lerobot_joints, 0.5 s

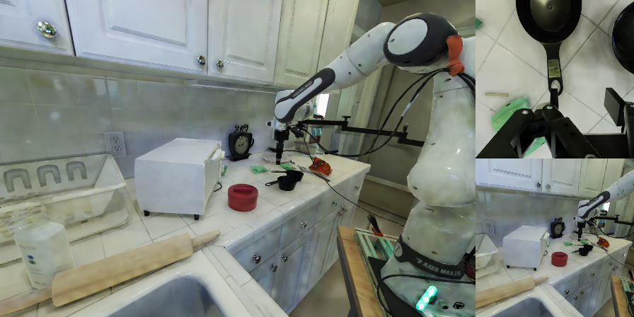R joints -49 12 9 -116 -7 130 -41, 442 -399 106, -2 -7 -100, -10 99 -7, 53. Camera 362 535 399, 29 -91 -31, -94 -32 6
{"j1.pos": -49.4, "j2.pos": 12.0, "j3.pos": 8.8, "j4.pos": -116.3, "j5.pos": -6.9, "j6.pos": 130.2, "j7.pos": -40.9, "grip.pos": 60}

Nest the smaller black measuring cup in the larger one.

{"j1.pos": -50.8, "j2.pos": 17.6, "j3.pos": 8.6, "j4.pos": -109.5, "j5.pos": -7.3, "j6.pos": 124.1, "j7.pos": -48.0, "grip.pos": 60}
